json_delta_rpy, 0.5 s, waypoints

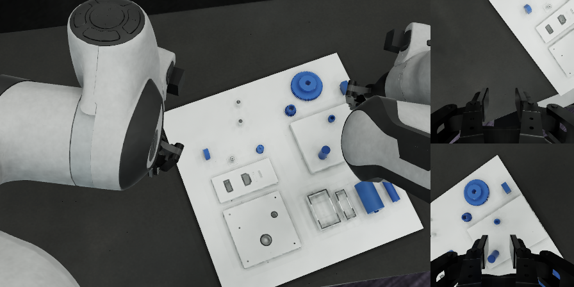R 457 -283 167, 27 11 -96, -35 -91 -20, 26. L 403 94 239, -12 5 -99, -48 -88 1, 32. Camera 157 26 1007, 31 -6 -95, -18 -98 0

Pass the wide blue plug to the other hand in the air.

{"right": {"position": {"x": 69.2, "y": -24.4, "z": -76.8}, "rotation": {"roll": -13.4, "pitch": -4.8, "yaw": 29.3}}, "left": {"position": {"x": 40.6, "y": -77.9, "z": -44.7}, "rotation": {"roll": 1.4, "pitch": 3.6, "yaw": 28.8}}}
